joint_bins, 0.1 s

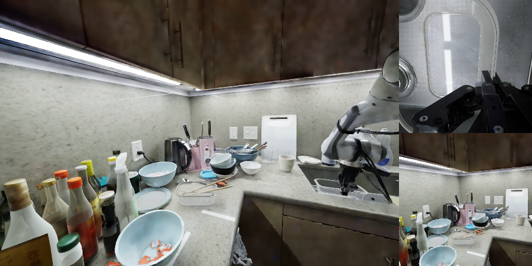R joints -48 42 -10 -108 15 155 -97, 342 -565 128, 6 -12 -99, -47 87 -13, 5. Camera 261 405 571, 79 -59 -15, -60 -80 -5

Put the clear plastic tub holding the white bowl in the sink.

127 131 129 129 129 130 128 0
